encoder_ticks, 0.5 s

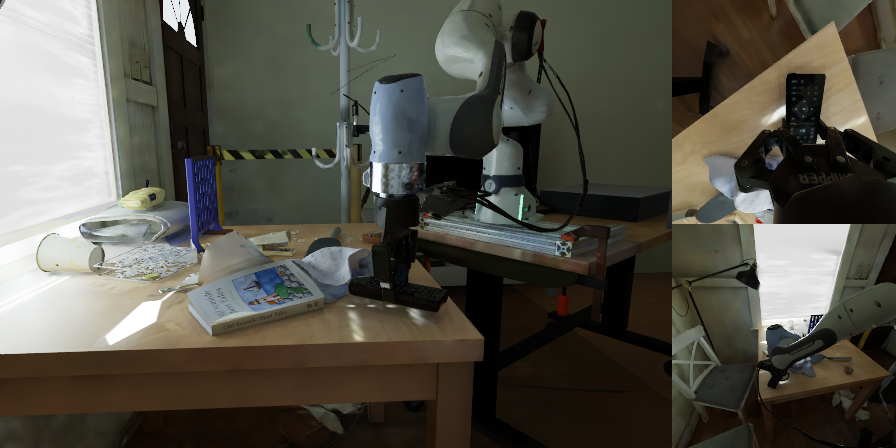R joints 26 51 -8 -82 6 131 84, 675 236 32, -2 -2 -100, 92 39 -3, 55. Camera 1162 720 278, -59 -79 -19, -80 60 -1
2338,2633,1959,1116,2113,3543,3009,55

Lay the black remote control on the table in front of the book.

2334,2664,1967,1145,2124,3558,3010,15
